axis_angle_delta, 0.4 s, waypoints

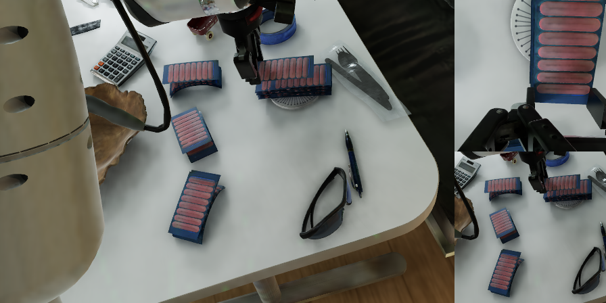R 618 19 67, 0 -1 -100, -100 -7 0, 56. Camera -17 -219 717, 54 31 -78, 18 -95 -25

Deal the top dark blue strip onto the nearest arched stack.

position: -10.9 3.0 0.7; rotation: -0.07 -0.07 0.99 25.9; gripper: 4.5
